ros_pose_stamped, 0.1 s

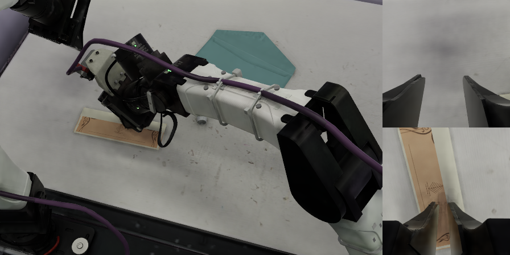R 256 220 40, 13 64 -76, 98 -18 2, 10. L 372 382 105, 53 -6 -84, -12 -99 -1, 46. Camera -120 -10 702, 50 13 -86, 26 -97 0
right_pose: {position: {x: 0.2559, y: 0.2196, z: 0.0403}, orientation: {x: -0.716, y: -0.605, z: -0.274, w: 0.216}}
right_gripper: {position: 0.0103}
left_pose: {position: {x: 0.3724, y: 0.3824, z: 0.1049}, orientation: {x: 0.958, y: -0.058, z: 0.279, w: 0.013}}
left_gripper: {position: 0.0459}

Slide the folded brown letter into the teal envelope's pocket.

right_pose: {position: {x: 0.2522, y: 0.2271, z: 0.0483}, orientation: {x: -0.654, y: -0.681, z: -0.231, w: 0.236}}
right_gripper: {position: 0.0112}
left_pose: {position: {x: 0.3724, y: 0.3823, z: 0.1049}, orientation: {x: 0.958, y: -0.058, z: 0.279, w: 0.013}}
left_gripper: {position: 0.0456}
